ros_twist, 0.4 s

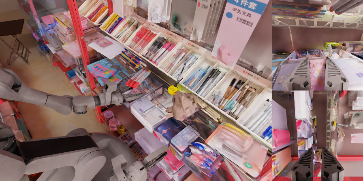R 425 -343 125, 100 -3 0, 0 0 100, 37. L 593 37 82, 97 -16 -18, -16 -99 0, 73. Camera 110 -563 840, 44 56 -70, 78 -63 -1

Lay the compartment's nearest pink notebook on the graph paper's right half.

right_twist: {linear: {x: 0.000, y: 0.000, z: 0.000}, angular: {x: 0.00, y: 0.00, z: 0.00}}
right_gripper: {position: 0.038}
left_twist: {linear: {x: -0.002, y: 0.000, z: 0.061}, angular: {x: -0.02, y: 0.00, z: 0.02}}
left_gripper: {position: 0.070}
